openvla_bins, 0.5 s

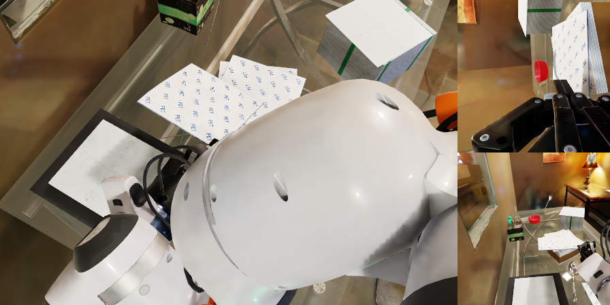R -23 -8 687, 52 -61 60, -18 60 78, 3. Camera 801, 6 -45 -89

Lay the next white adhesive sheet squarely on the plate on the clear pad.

40 174 130 128 123 121 0
